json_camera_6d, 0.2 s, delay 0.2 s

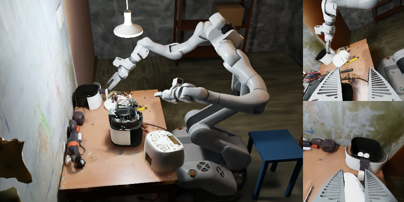R -293 -110 2119, -67 68 31, -20 -56 80, 59. L 65 -21 1810, -35 7 94, 90 30 31, 83. Camera 1269, 0 -83 -56
{"right": {"position": [-0.293, -0.110, 2.119], "rotation": [-0.714, -0.477, -0.512, -0.199, -0.563, 0.802], "gripper": 0.059}, "left": {"position": [0.065, -0.021, 1.810], "rotation": [0.259, -0.952, 0.163, 0.901, 0.299, 0.315], "gripper": 0.083}}

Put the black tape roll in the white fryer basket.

{"right": {"position": [-0.189, -0.064, 2.137], "rotation": [-0.737, -0.349, -0.580, -0.345, -0.544, 0.765], "gripper": 0.061}, "left": {"position": [0.065, -0.021, 1.810], "rotation": [0.258, -0.952, 0.163, 0.902, 0.298, 0.313], "gripper": 0.085}}
